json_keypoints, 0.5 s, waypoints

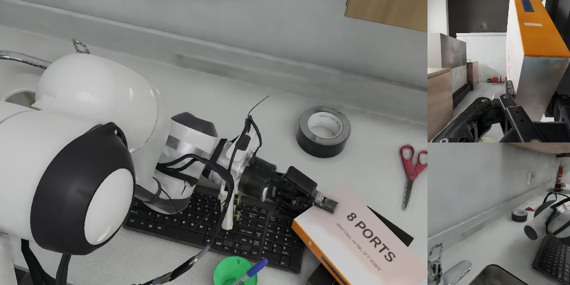R 473 -346 121, -23 -97 1, 0 -1 -100, 33. Camera 76 -250 808, 57 17 -80, 28 -96 0
{"arm": {"points": [501.1, -229.3, 120.2, 473.0, -345.8, 147.5, 473.1, -346.1, 94.1]}}

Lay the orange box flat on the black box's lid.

{"arm": {"points": [504.3, -243.5, 102.4, 476.8, -360.4, 111.5, 476.9, -360.3, 91.5]}}
